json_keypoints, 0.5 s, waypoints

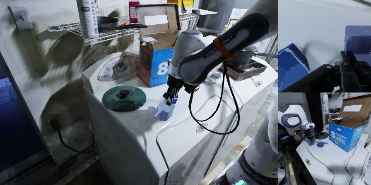R 405 36 64, 11 2 -99, -24 97 -1, 5. Camera 6 527 563, 65 -49 -58, -60 -80 2
{"arm": {"points": [391.1, 33.8, 183.4, 407.5, 24.4, 64.2, 401.7, 48.2, 64.1]}}

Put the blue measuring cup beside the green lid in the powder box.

{"arm": {"points": [393.8, 24.0, 249.3, 407.7, 16.4, 129.9, 403.3, 36.0, 129.9]}}
